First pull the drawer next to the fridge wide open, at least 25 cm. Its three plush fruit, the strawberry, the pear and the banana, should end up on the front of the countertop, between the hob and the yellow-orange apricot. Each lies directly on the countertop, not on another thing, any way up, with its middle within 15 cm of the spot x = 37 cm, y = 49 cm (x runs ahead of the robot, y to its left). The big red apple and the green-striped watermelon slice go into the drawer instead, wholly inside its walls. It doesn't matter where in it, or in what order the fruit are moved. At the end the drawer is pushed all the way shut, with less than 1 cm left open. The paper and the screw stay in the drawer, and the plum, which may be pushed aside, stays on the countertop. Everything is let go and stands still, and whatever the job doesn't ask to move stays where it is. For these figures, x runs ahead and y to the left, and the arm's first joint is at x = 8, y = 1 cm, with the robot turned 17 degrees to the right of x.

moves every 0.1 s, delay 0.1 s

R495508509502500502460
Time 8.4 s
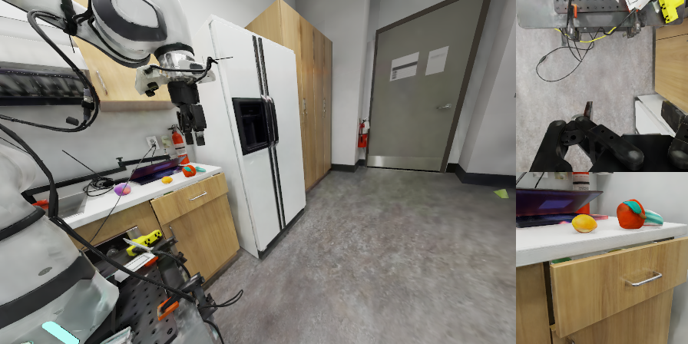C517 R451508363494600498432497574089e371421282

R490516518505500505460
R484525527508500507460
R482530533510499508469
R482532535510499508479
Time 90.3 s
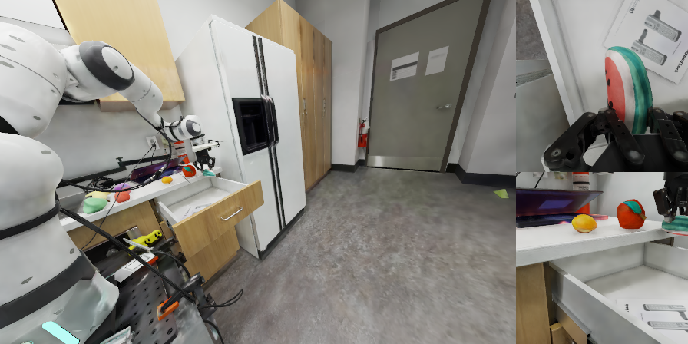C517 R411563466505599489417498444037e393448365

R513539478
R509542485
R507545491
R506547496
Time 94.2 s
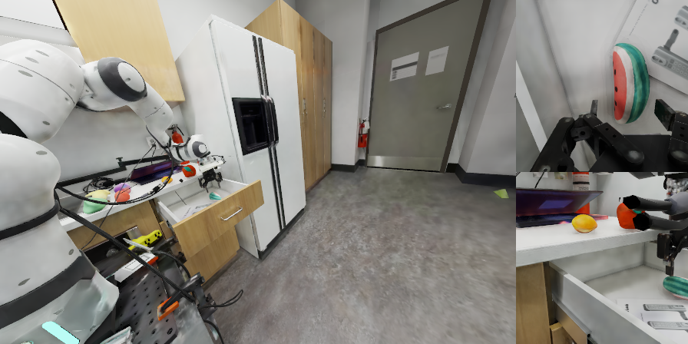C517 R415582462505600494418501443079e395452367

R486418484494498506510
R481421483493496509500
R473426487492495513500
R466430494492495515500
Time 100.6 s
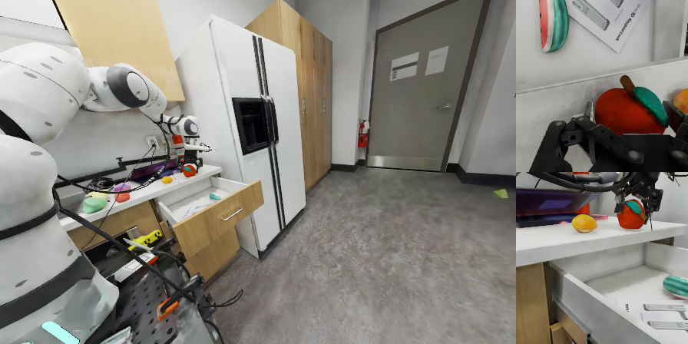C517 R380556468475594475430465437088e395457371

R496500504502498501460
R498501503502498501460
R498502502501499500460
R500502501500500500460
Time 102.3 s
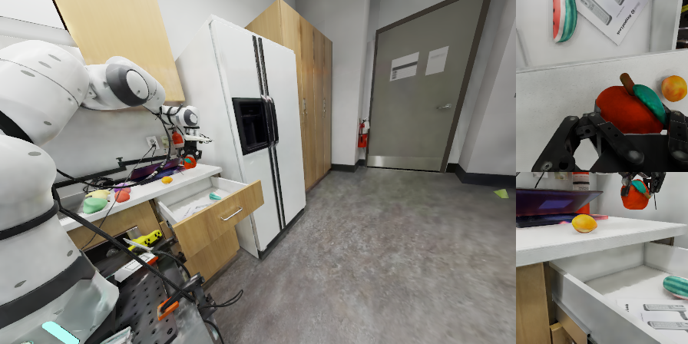C517 R382543473474594479432467435069e396456370

R503498498497500499490
R503498498497500499490
R503498499
R503499501
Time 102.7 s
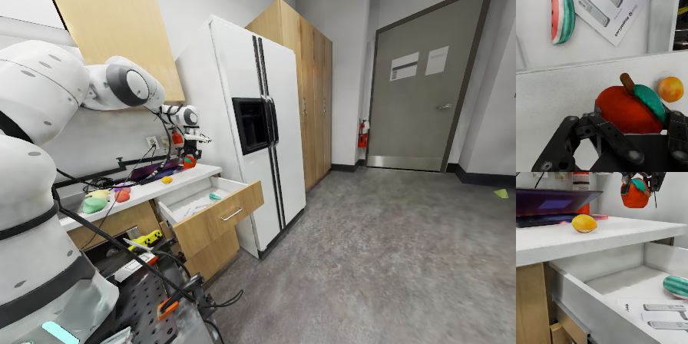C517 R382543472474594477432466435069e396456370

R502500502
R501501502
hold
hold
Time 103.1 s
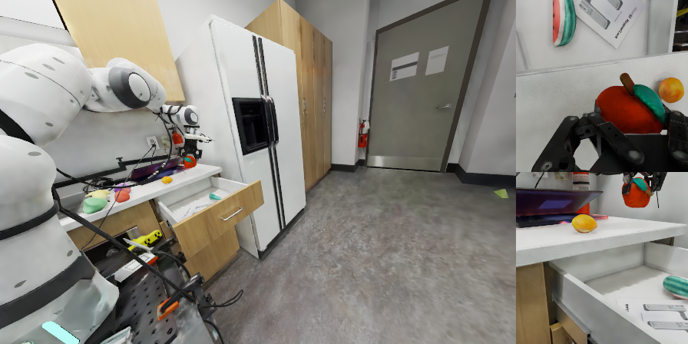C517 R383543473475594477432466435069e396458371

hold
hold
hold
R510500490
R520501481
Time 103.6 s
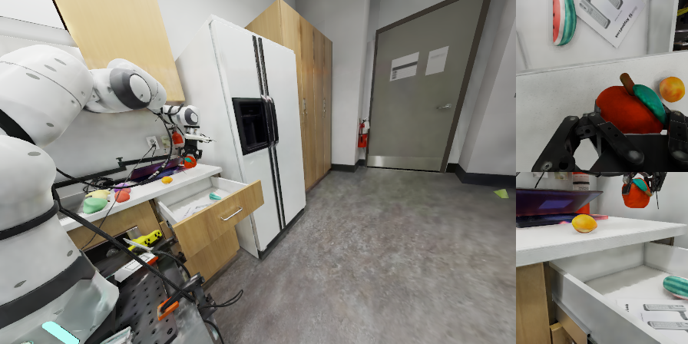C517 R383543473475594477432466436069e396458371

R529501472
R535500465
R536500461
R535500458503498500490
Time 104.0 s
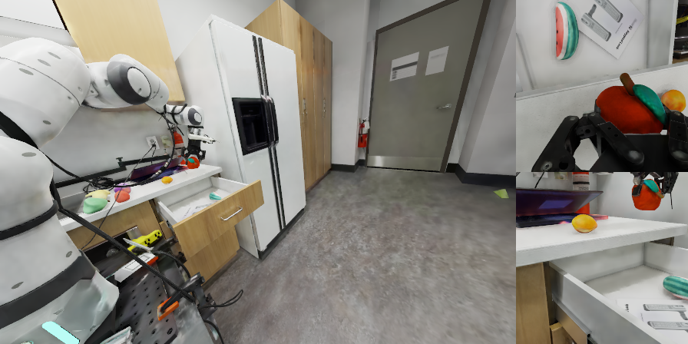C517 R391544468474593475431464437069e399454369

R528506455505498498490
R522511452506498496490
R511519451511498491490
R501524451515498486490
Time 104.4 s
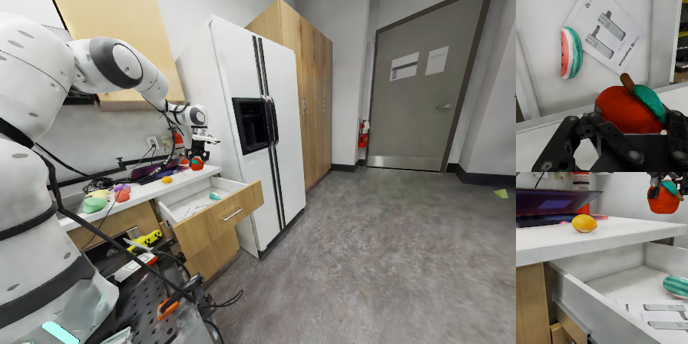C517 R400547458477595477430468436069e400444360

R493529452518498483490
R487530452518499482490
R487533455516500484490
R491535459513500487490
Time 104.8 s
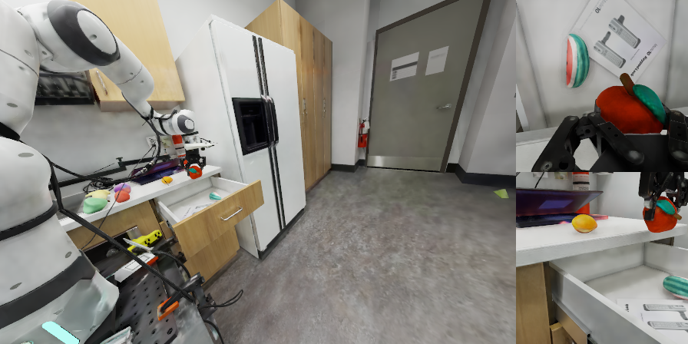C517 R397556451491599490428486432069e397436352

R498538468509501492490
R503540476507501496490
R507542485505501498490
R508545491504501498490
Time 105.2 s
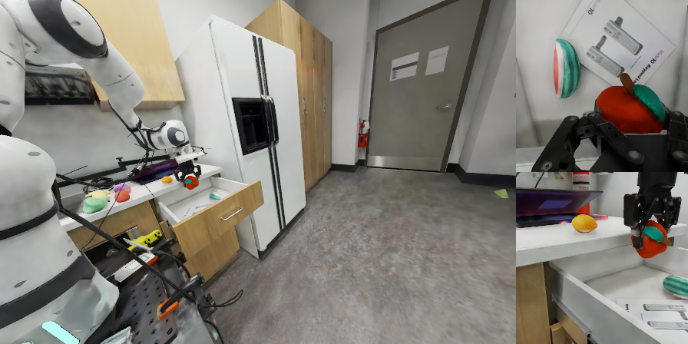C517 R393568443498600497428496431069e394433350

R508547496503501498490
R507545498503501498490
R506536499503501498490
R506530500503501498490
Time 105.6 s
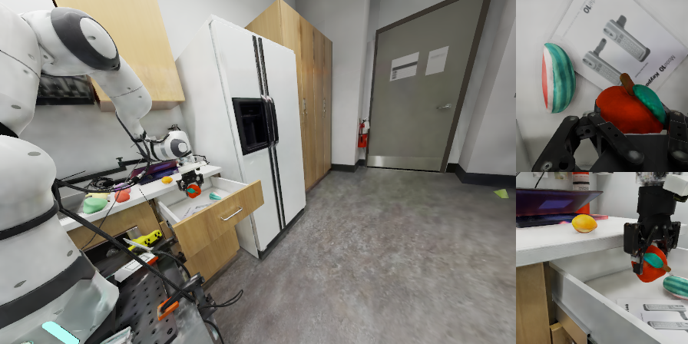C517 R394581441498600497428497431069e394438355

R506524502503501498490
R506520503503501498490
R506516503503501498490
R506514503503500498490
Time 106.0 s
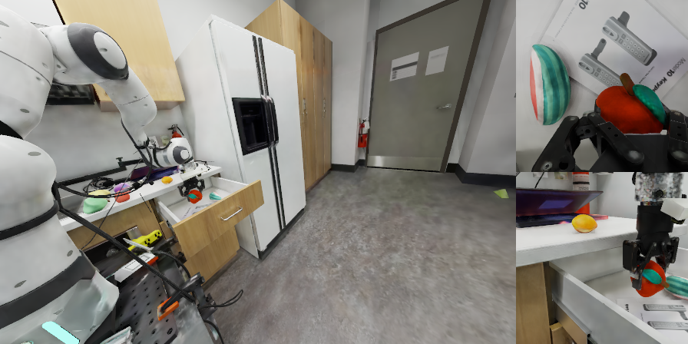C517 R393589441498600497428497431069e395442359

R507512503503500498490
R507511503503500498490
R507511503503501498490
R507512503503501498490
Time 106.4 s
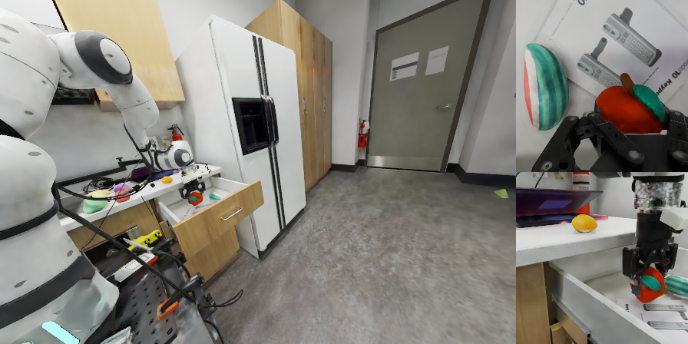C517 R393592441498600497428497431069e395444361

R507509502503501498490
R507506502503500498490
R507503502503500498490
R507502502503500498521
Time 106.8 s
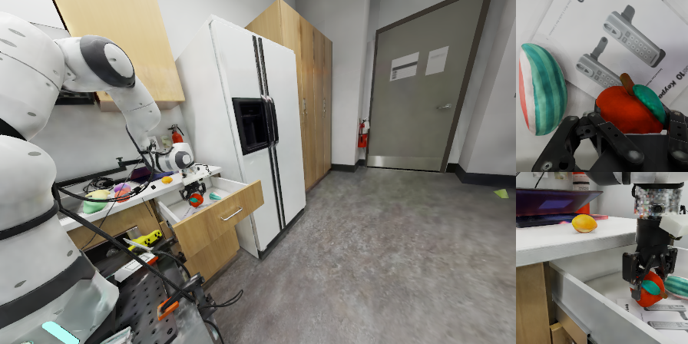C517 R393594441498600497428497431069e395445362

R507501502503500498521
R507501502503500498521
R506501500502500498513
R503501498
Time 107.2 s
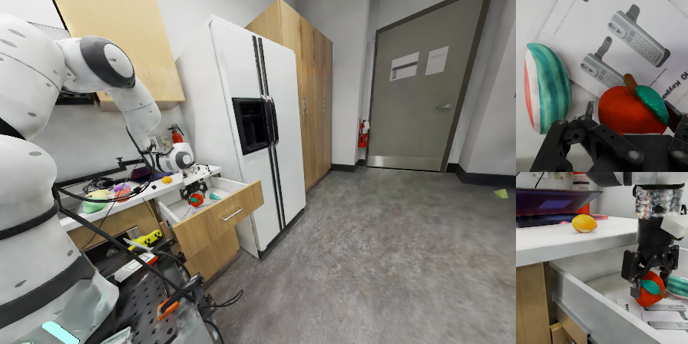C517 R395594442499600499428499431087e395445362

R501501497
R500500496
R500499497
R500499498
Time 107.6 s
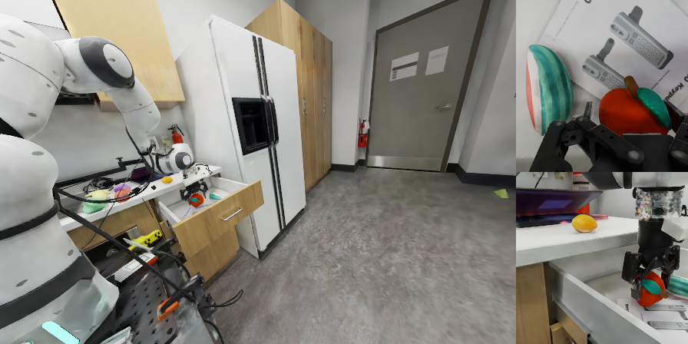C517 R395595442500600500428500431089e394445363

R500498499
R500498499
R500498499
R500498499
R500498499
R500498499
R500498499
R500498499
R503484496
R507470493
R514452486
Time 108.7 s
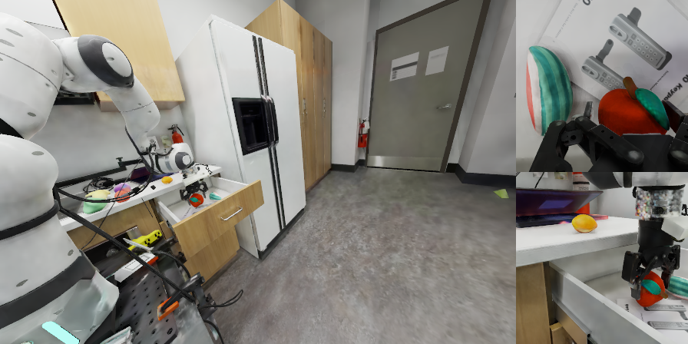C517 R395594442500600500428500431089e394444361

R520437478
R526440471498504504460
R528448467498507508460
R527463464498511514460
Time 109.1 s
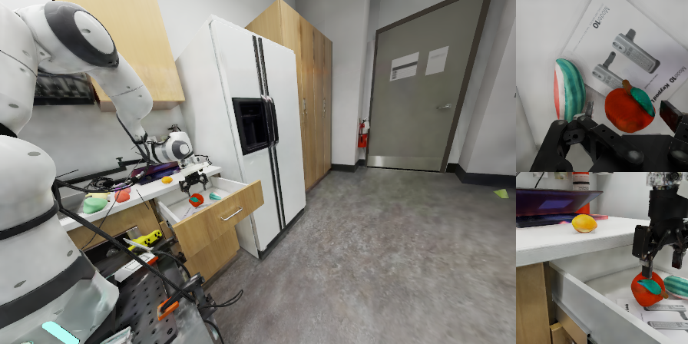C517 R403577438500600502424501435076e396434351

R526476464498515518460
R526484466498517520460
R526488468498517521460
R526489470499517522460
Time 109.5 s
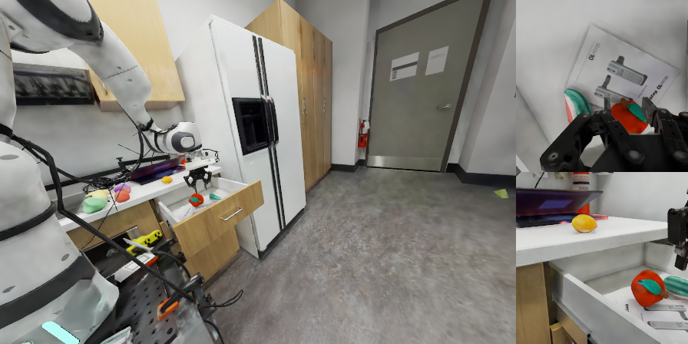C517 R412571429487599503416490447042e401429342

R525489471500518522464
R525488473500518522474
R524487474501518522483
R524486476502518522493
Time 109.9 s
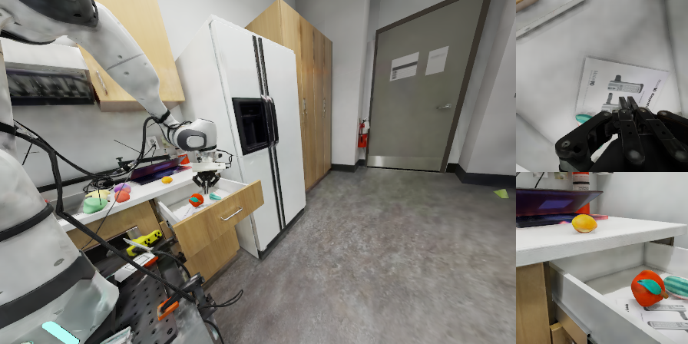C517 R424570418468595506409472468001e407427336

R525485477502518522500
R526484478503518522500
R527484479503519522500
R528484481504519521500
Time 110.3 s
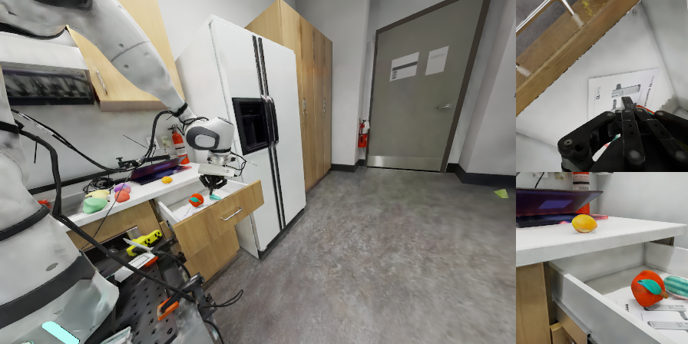C517 R432568409455588513411457485001e412426332

R529484483504519521500
R530483485505519521500
R532483487505519521500
R534484488506520521500
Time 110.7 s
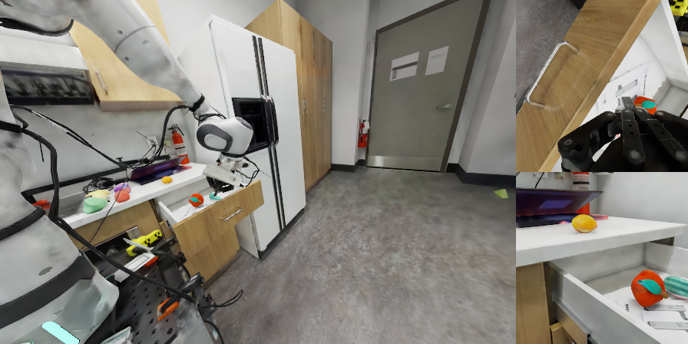C517 R443565398443578524420440506001e418427328

R536486489506520521500
R537489490506520522500
R538491492505520522500
R536495495505521522500
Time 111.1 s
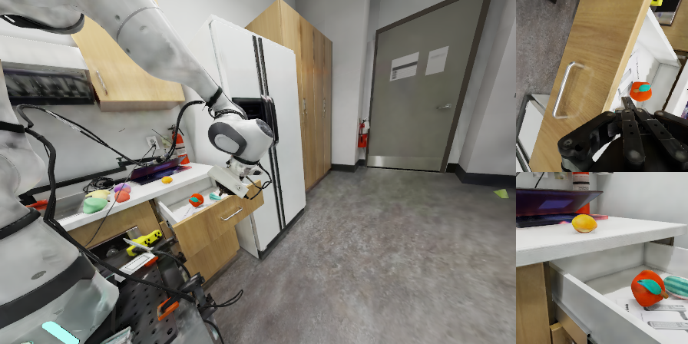C517 R451562390437569536433428518001e423428324

R535498497504521521500
R531503501504521521500
R529507503505522521500
R526519506505516516500
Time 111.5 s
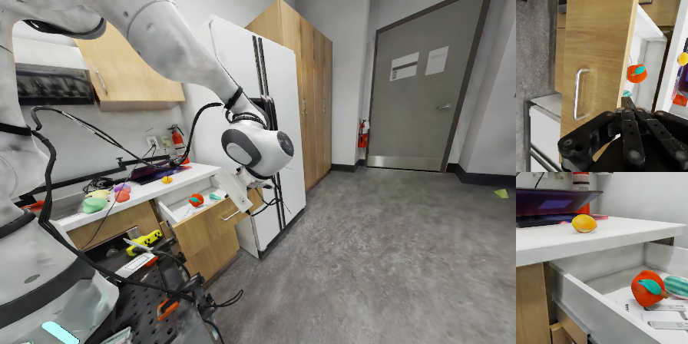C517 R459562384435557550452418531001e431432323

R524529507505510511500
R519524511505505507500
R514524516506502504500
R510523519507501503500
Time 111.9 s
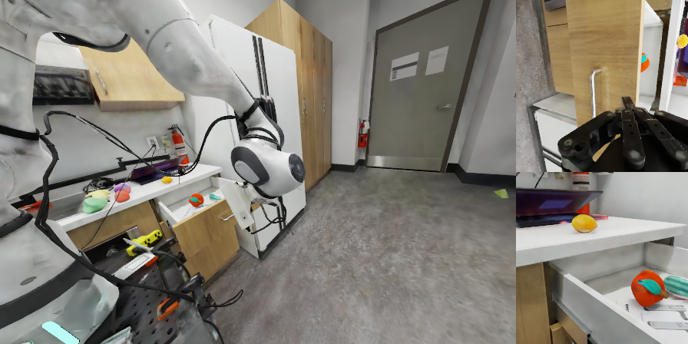C517 R463571382435551556464414537001e439438324

R508522519507501502500
R508518519507501501500
R508517519507501500500
R508515518506502500500
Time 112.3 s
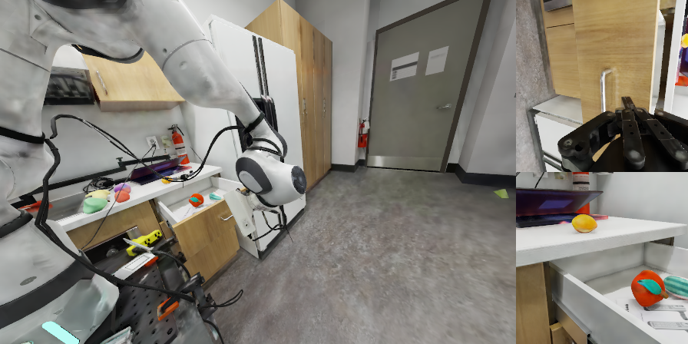C517 R462576383434550556465413536001e443442326

R509514518506502499500
R509514518506502499500
R509514518506502499500
R509514517505502499500
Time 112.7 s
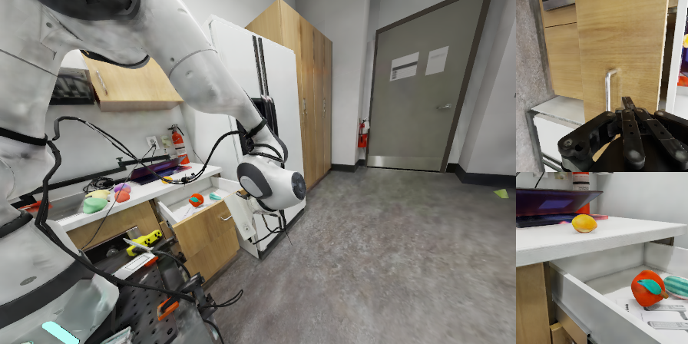C517 R461579384434549557466413535001e445445327

R509515517505502498500
R509513517505502498500
R510510516505502498500
R510507516505502498500
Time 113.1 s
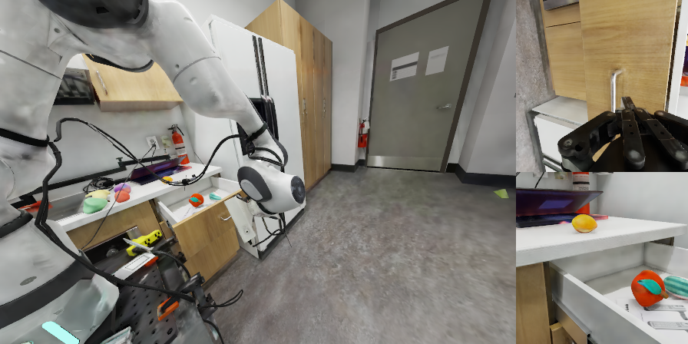C517 R461581384434549557466413535001e446446328

R510505515505502498500
R510504515506502499500
R510504515506502499500
R508505512505501499500
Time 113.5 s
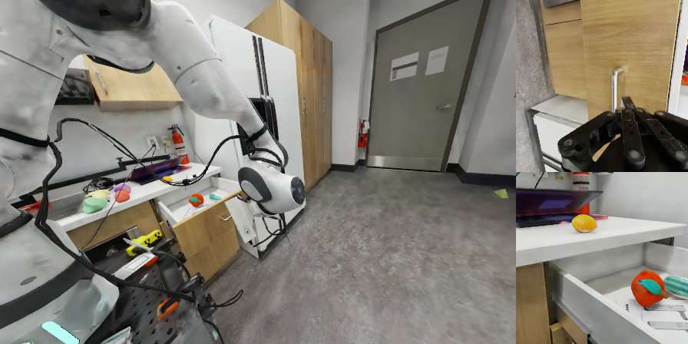C517 R462582385434548558466413534001e446447328

R506504508503501500500
R503502504
R502499501
R501497499
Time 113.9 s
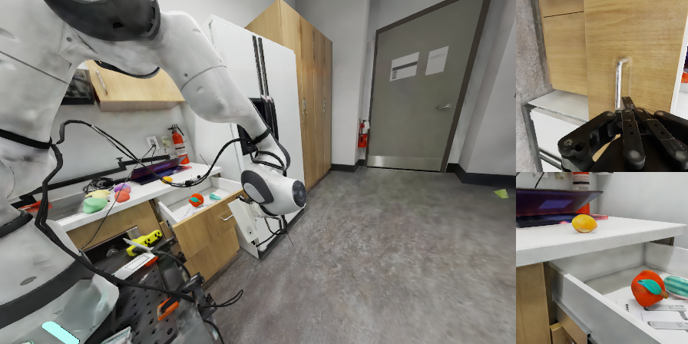C517 R463584388435547560465412532001e448449329

R500496499
R499496499
R498496499
R497496499
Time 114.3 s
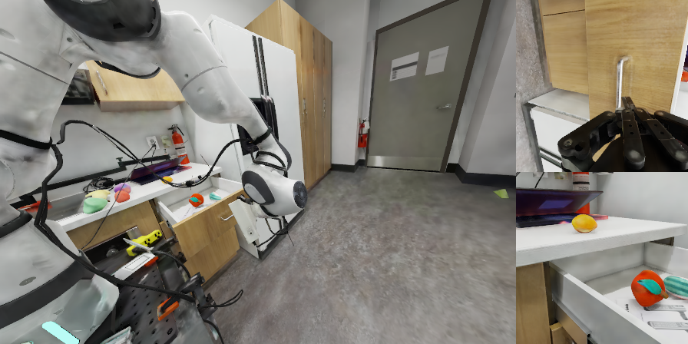C517 R464584388436547560466412532001e448450329

R497496499
R498496499
R498497499
R498497499
R499498499
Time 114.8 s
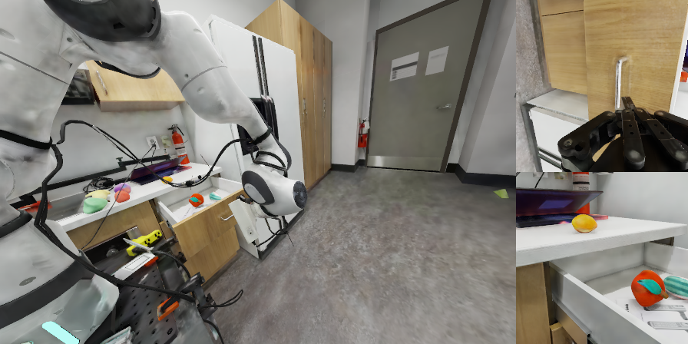C517 R464583388435546560466411532001e448449329

R499498499
R499498498
R499498498
R499499498
R499500498
hold
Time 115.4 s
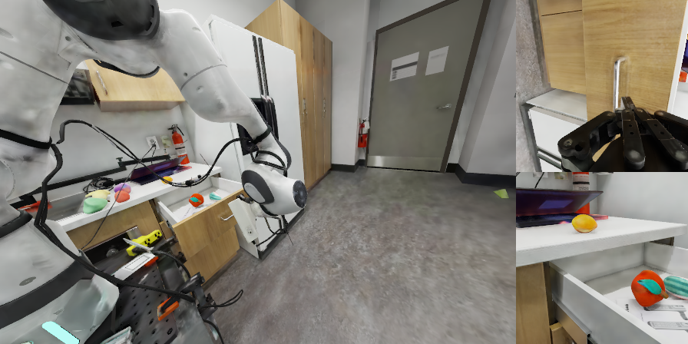C517 R464583388435546560466411531001e448449329

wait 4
R493501507
R485500514
R481500519
R479501522
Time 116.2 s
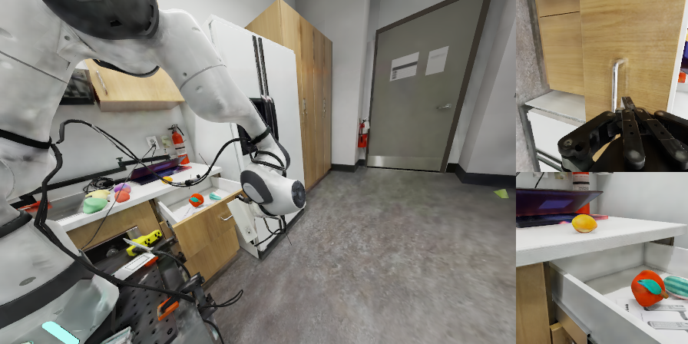C517 R461582389434545560467411531001e447449329

R482503522
R485504520498501497500
R488505518498502497500
R489505517498502497500
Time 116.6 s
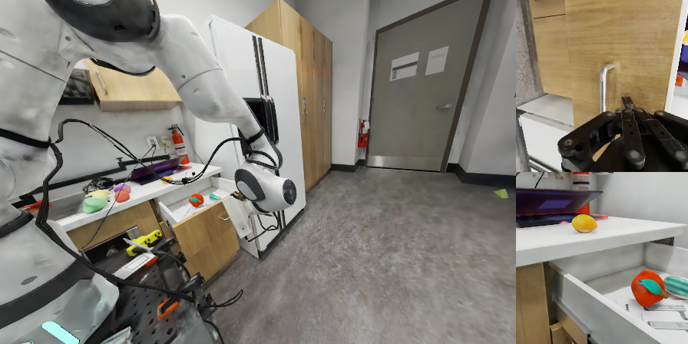C517 R456582394433545559467410530001e446448330

R487504519498502498500
R482504522
R475504529
R469504534
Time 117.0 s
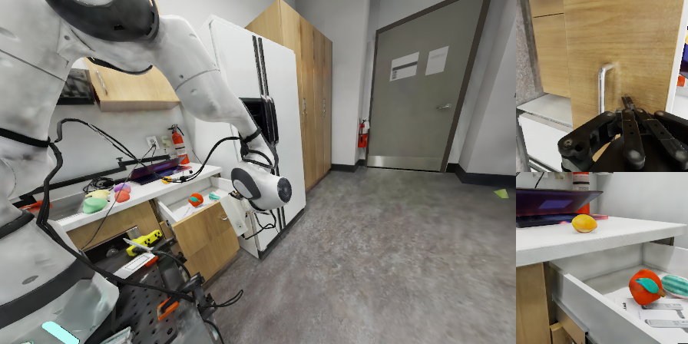C517 R453582396434545560466411531001e445447332

R464504539
R460504541
R458503542
R458503541
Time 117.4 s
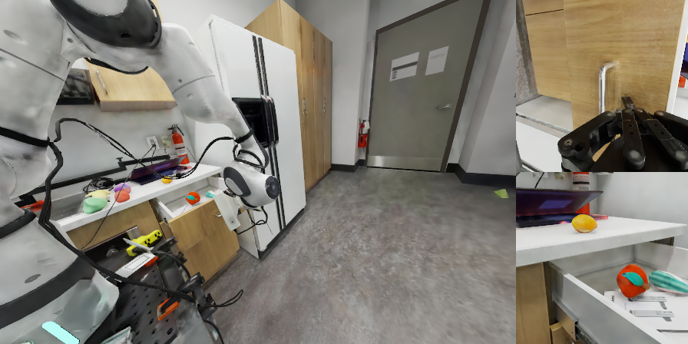C517 R445582404434545560466411530001e442446335

R459503540
R460503539
R460503539
R460503539
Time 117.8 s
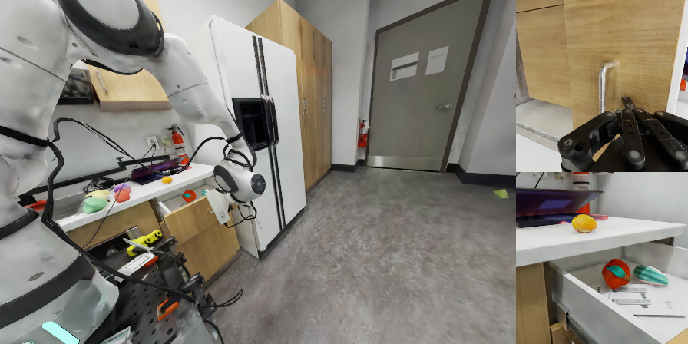C517 R433582416434545559466411530001e438445339

R460503539
R460503539
R460503539
R460503539
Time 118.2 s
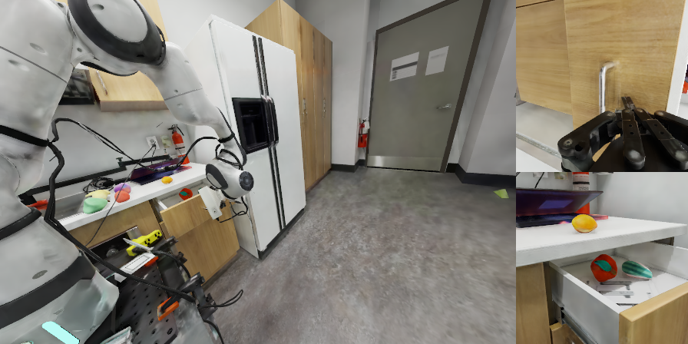C517 R424582424434546559466411531001e435445343

R459503539
R459503540
R459504541
R459505542
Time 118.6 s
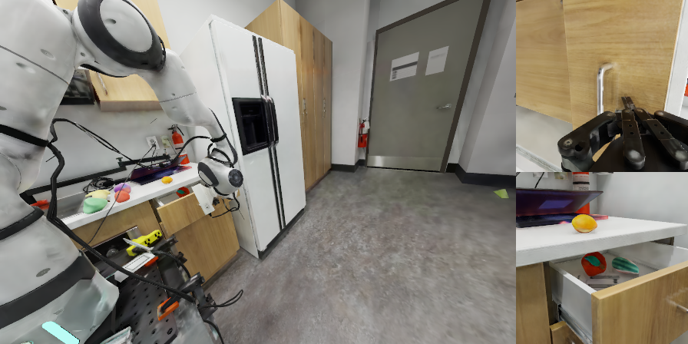C517 R412581434434547559465411531001e431445347

R458506543
R458508544
R458509545
R458509545
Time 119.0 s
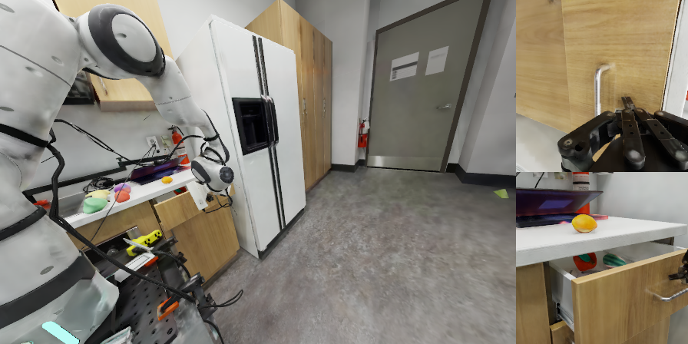C517 R404580441435547559465412531001e427446350

R460509543
R463509540
R468509536
R472510533
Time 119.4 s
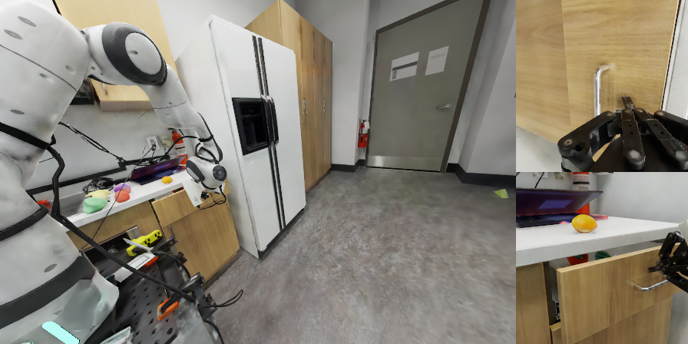C517 R394580450434547559465412531001e424448355

R476510530
R478510527
R483510523
R485510521
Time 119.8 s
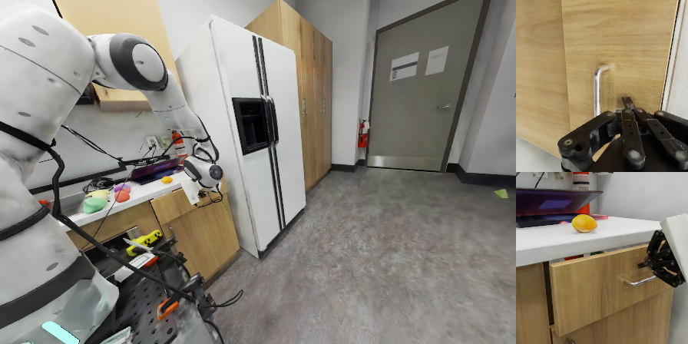C517 R388580455434546559465411530001e422450357

R486510520
R487510520499503500500
R486510520499503500500
R488510518
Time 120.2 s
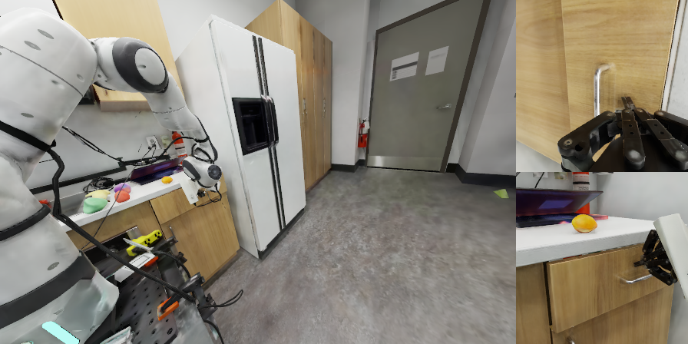C517 R386580458434546559465411530001e421451358

R487510518
R487510518
R488510517
R489510516
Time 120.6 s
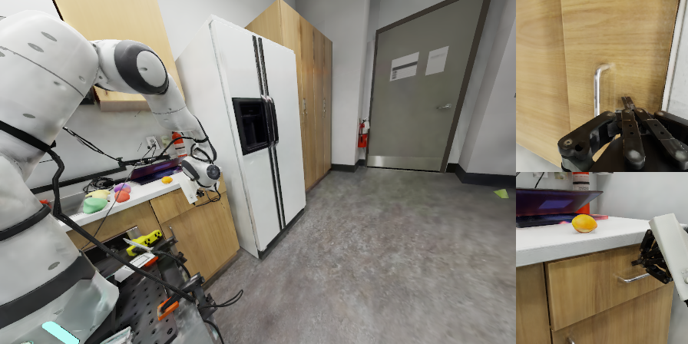C517 R384580459434546559465411530001e421451359

R491510514
R492510513
R493509511
R494507508
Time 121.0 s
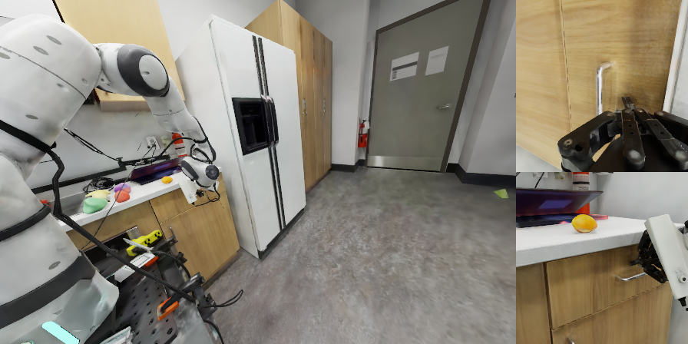C517 R383581461435547560465412531001e420452360

R497505505
R497503504
R496501503
R496500503
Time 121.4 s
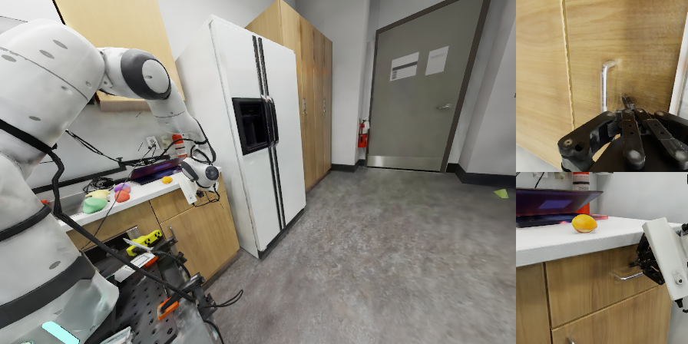C517 R383583462435547560465412532001e421454361

R496499502
R496499502
R496499502
R496499502
R496499502
R496499502
R496499502
R505496494
R514493486
R524487477500500500540
R533481468500500500540
R541470459500499500540
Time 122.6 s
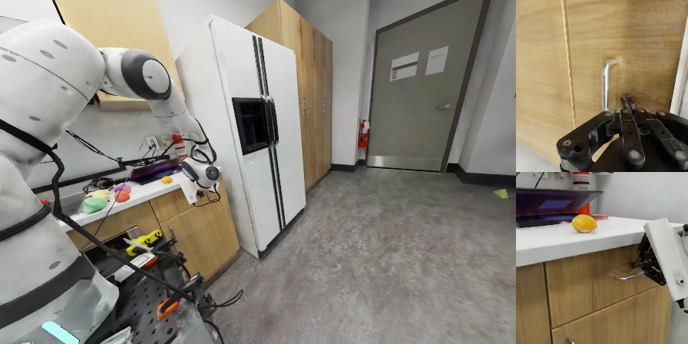C517 R385583462436547561466412533009e421453360

R543459452501498501540
R539454450500497501540
R534453450500497501540
R521464457499497501540
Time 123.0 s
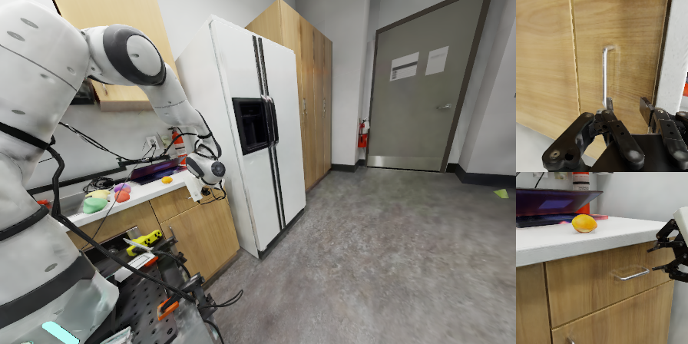C517 R397575456437547562466412532046e423447354

R510475465499497501539
R503485471498497501530
R500491475498497501520
R501494477499497501511
